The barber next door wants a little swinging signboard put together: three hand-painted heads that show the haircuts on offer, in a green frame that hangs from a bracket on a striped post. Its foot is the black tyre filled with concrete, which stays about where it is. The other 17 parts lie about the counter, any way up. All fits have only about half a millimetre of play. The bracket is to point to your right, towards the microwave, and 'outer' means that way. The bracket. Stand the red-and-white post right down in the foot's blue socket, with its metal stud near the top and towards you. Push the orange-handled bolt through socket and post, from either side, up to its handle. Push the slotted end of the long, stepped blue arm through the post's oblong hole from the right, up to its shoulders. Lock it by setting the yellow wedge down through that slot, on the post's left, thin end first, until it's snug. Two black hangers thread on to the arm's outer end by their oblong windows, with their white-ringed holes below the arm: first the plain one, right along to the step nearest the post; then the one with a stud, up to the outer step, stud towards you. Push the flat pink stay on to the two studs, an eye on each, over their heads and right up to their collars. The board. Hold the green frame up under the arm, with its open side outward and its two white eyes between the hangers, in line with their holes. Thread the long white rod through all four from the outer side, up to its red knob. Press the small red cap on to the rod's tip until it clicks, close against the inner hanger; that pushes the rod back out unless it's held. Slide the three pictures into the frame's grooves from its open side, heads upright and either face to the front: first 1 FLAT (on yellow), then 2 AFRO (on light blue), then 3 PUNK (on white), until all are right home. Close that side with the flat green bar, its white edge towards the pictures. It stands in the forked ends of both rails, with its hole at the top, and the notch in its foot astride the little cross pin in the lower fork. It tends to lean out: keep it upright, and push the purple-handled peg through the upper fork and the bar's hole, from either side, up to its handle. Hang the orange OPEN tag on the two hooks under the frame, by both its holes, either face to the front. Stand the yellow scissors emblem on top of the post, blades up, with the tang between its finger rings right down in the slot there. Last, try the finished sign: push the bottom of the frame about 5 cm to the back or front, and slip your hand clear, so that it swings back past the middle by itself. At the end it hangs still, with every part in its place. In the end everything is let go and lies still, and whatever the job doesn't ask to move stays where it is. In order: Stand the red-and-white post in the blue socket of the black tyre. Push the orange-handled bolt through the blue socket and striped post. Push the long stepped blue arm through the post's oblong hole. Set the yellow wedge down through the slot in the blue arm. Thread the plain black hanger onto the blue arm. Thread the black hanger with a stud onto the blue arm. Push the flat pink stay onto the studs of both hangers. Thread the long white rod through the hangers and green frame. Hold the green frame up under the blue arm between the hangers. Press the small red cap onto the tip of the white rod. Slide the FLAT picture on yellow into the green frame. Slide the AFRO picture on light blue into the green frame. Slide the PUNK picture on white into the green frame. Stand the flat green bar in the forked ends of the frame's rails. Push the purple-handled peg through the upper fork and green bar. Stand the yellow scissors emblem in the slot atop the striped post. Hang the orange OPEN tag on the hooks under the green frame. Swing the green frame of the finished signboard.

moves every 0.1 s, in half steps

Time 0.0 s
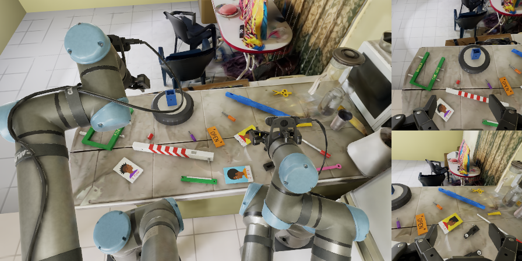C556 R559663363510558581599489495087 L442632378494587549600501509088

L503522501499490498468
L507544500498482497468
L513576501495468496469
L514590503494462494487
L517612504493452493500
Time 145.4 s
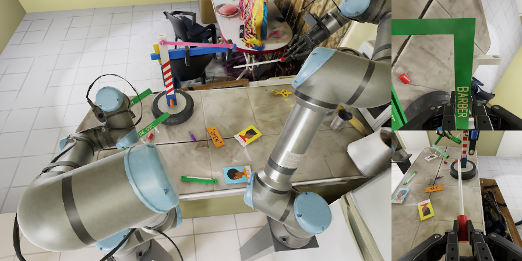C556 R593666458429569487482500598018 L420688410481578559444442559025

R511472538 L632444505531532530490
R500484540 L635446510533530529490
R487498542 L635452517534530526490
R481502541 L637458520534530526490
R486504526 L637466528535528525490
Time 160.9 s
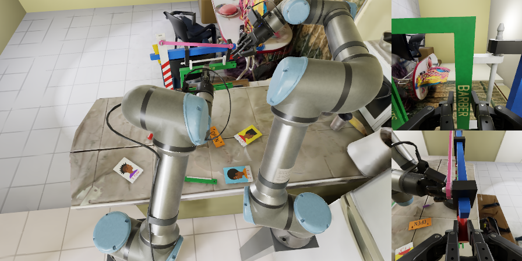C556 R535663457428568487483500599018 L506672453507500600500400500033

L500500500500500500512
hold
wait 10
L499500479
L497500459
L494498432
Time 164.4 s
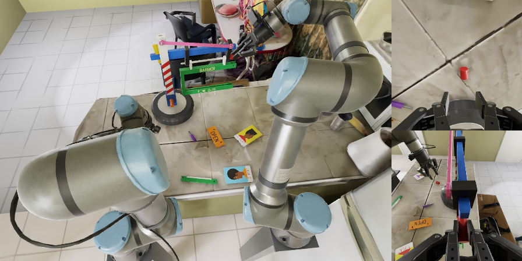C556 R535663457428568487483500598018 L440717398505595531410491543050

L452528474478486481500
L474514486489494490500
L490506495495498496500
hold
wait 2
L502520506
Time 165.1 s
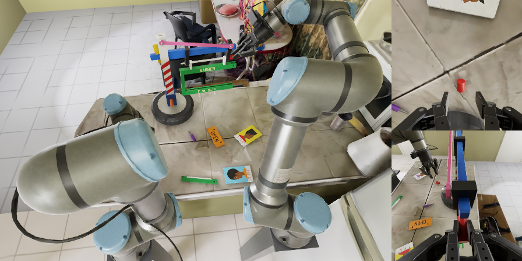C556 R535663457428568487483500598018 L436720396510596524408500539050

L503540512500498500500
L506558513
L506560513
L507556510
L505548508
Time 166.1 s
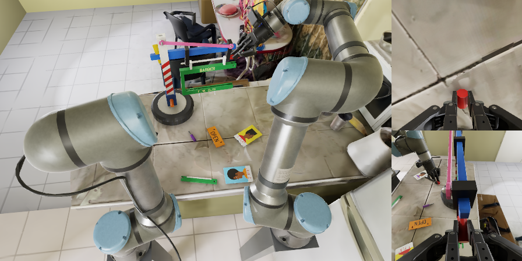C556 R535663457428568487483500598018 L437734400510596525408500539020

L499502498500500500480
L499502498499500498480
hold
hold
hold
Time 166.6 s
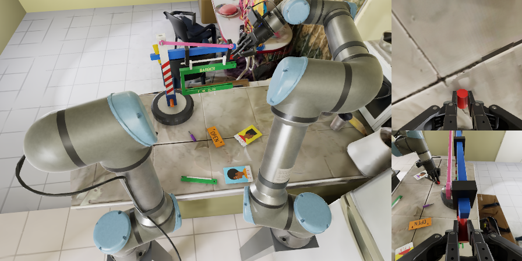C556 R535663457428568487483500598018 L437734400510596524408500539020

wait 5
L501478497
L501456497
L504438499501500502490
L509440499504500502490
L530454490509506506490
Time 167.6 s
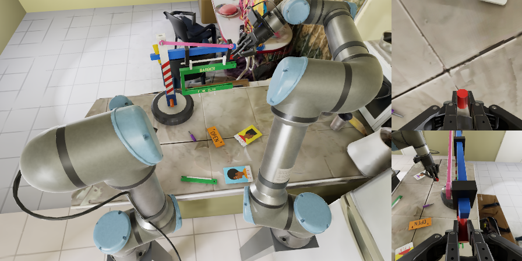C556 R535663457428568487483500598018 L438724399510596525408499539020

L545466485513510508490
L577478476520518513490
L595480474525522517490
L608470472533528521490
L606456476537530524490
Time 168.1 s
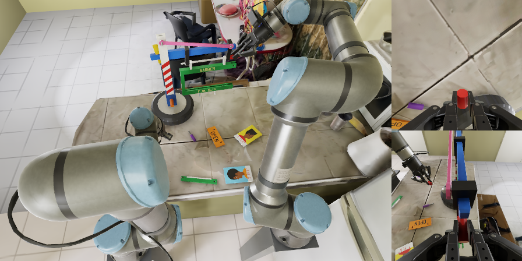C556 R535663457428568487483500598018 L455719394504592539415483550020

L593438485541532526490
L579430494540532529490
L558416508542532532490
L547408517544532531490
L530394538548532533490
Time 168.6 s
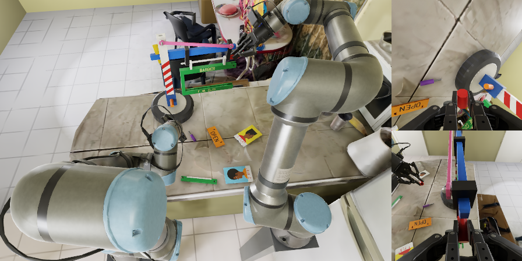C556 R535663457428568487483500598018 L473700395499572570440444557020

L519386552549532535490
L505382573551530538490
L497384583550528537490
L491396599549524535490
L488404606548520533490
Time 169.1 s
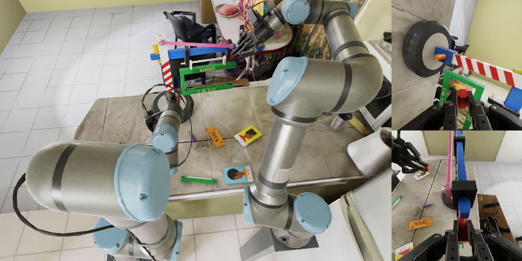C556 R535663457428568487483500598018 L474675413501539592473411538020

L488422617547518532490
L490430624546516530490
L496452622541514526490
L500464617536510522490
L503482593527506516490
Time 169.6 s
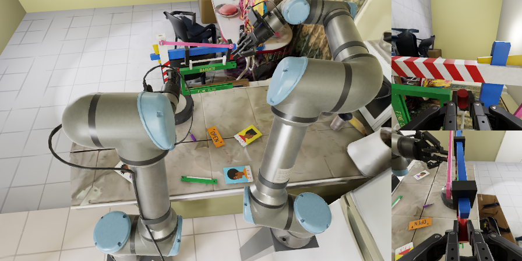C556 R535663457428568487483500598018 L472662437507510599494401510020

L504488576520504513490
L503496538512502507490
L501498516505502504490
hold
hold
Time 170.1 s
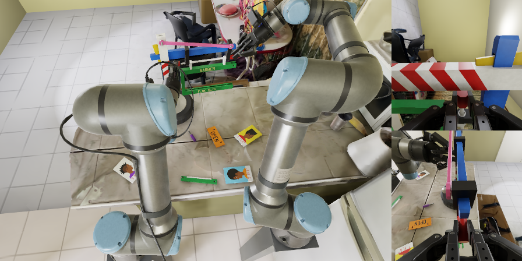C556 R535663457428568487483500598018 L473661447509501600500400501020

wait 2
L503500501
L508500502
L511500502
L513502501
L511502502
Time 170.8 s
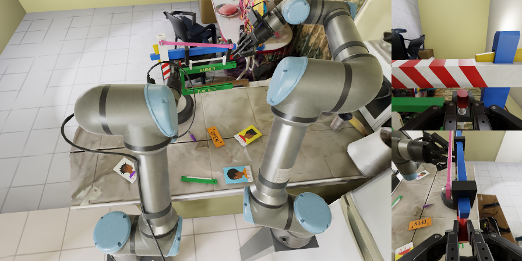C556 R535663457428568487483500598018 L475661447508501600500400501020

L511502502
L509500503
L508502502
L508500502
L508500502
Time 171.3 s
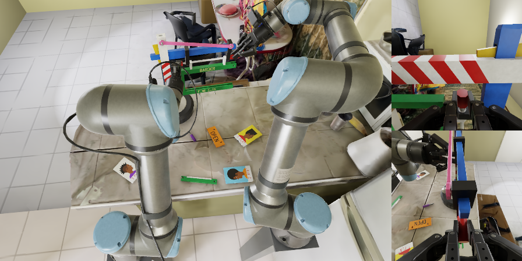C556 R535663457428568487483500599018 L476661447508501600500400501020

L508500502
L508500502
L507500503
L507500503
L508500502
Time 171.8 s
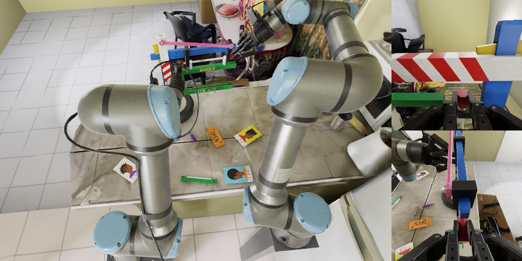C556 R535663457428568487483500599018 L477661448508501600500400501020

L510502501
L508502502
L508500502
L508500502
L508500502
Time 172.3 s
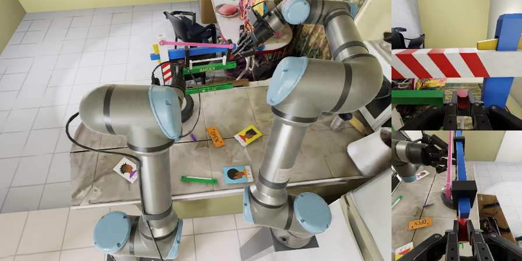C556 R535663457428568487483500599018 L479661448508501600500400501020

L506500501
hold
hold
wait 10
R499500498500500500514 L503500501500500500514
R499500498500500500514 L503500501500500500514
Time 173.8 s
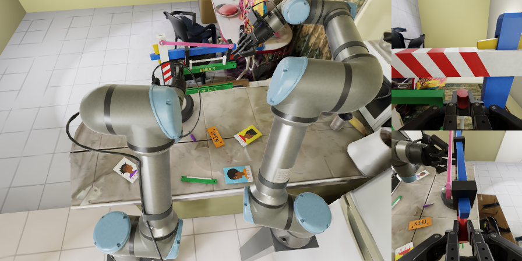C556 R535663457428568487483500599021 L479661448508501600500400501024

R499500498500500500514 L503500501500500500514
R500498500500500500508 L503500501500500500508
hold
hold
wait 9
R517484504 L498500482
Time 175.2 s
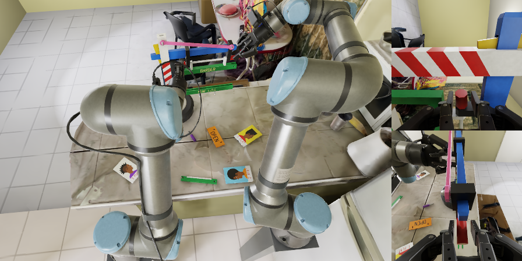C556 R535663457428568487483500599032 L479661448508501600500400501034

R534468504 L496500464
R550460508 L495498441
R555466507 L494496432
R552486502501498497540 L493496438
R549506494503494493540 L495494448
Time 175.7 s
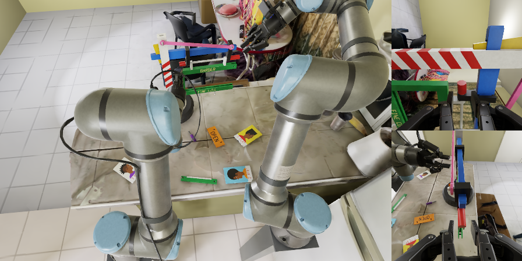C556 R545655458428569487482500598038 L478662435508501600500400501034

R543544482504490488540 L496494472
R545564473505488482540 L498496487
R547594458509486477530
R550606448511482474518
R548618435514480470505
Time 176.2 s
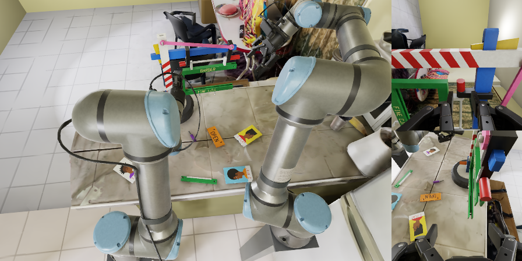C556 R556673450442580485471497596087 L478661433508501600500400501034

R546620432514480467500
R536622424514480467500
R530618421514480467500
R520614413513482465500
R514612408515482464500
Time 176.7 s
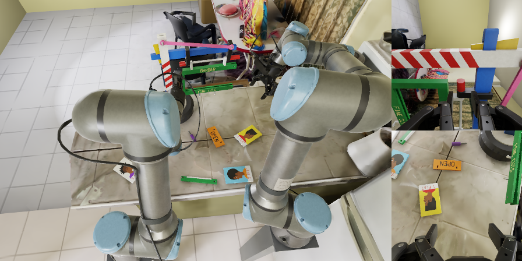C556 R563698434465593487457496590087 L478661433508501600500400501034

R504604400515484464500
R497600397516484466500
R490584399515486469500
R484574406514488470500
R484550424511490476500
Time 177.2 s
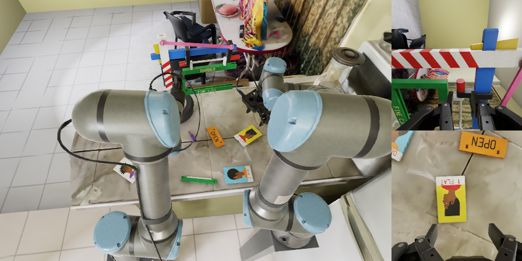C556 R562719411492600497446499584087 L478661433508501600500400501034

R484540439507494481500
R491520468503496491500
R495510484
hold
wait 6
R500522500
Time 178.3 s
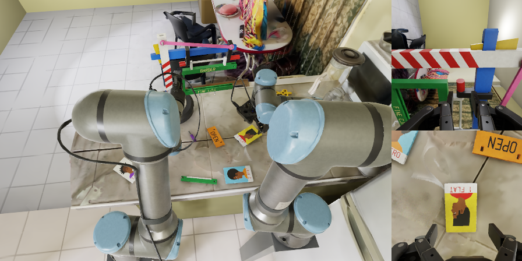C556 R560724404500600500443500582087 L478661433508501600500400501034

R500544500
R502560499
R502560499
R502554499
R500550500
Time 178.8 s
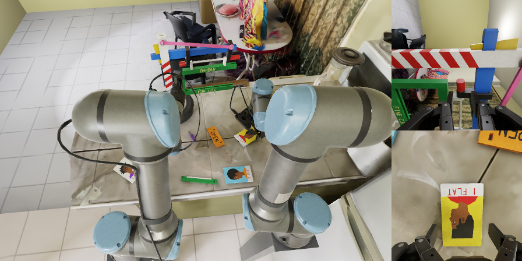C556 R560736404500600500443500582087 L478661433508501600500400501034

R501530502500500500460
R500514500500500500460
R502500499500500500460
R502500499500500500460
R502500499500500500460
